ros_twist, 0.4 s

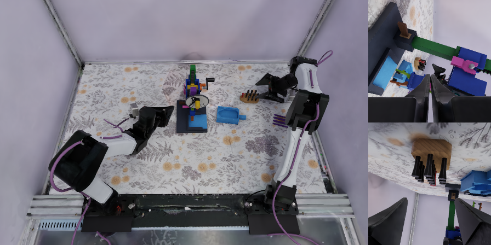R 501 -332 80, 18 48 -86, -98 13 -14, 66. L 369 77 136, 88 -30 -35, 36 -3 93, 2. Camera -192 20 958, 51 0 -86, -1 -100 0

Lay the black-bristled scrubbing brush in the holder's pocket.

right_twist: {linear: {x: 0.006, y: 0.024, z: -0.041}, angular: {x: 0.02, y: 0.03, z: 0.06}}
right_gripper: {position: 0.067}
left_twist: {linear: {x: 0.000, y: 0.000, z: 0.000}, angular: {x: 0.00, y: 0.00, z: 0.00}}
left_gripper: {position: 0.002}
